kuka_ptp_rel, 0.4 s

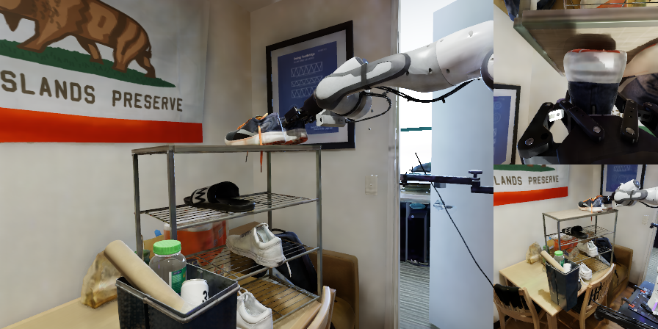R joints -1 -9 -21 -109 10 163 -16, 651 -271 705, 85 -25 -46, 28 96 0, 76. Camera 138 710 606, 60 -80 -4, -80 -60 -2

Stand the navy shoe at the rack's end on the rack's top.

PTP_REL {A1 0.18, A2 -0.01, A3 -0.16, A4 -0.03, A5 -0.21, A6 0.07, A7 0.26}
GRIP(36.9)
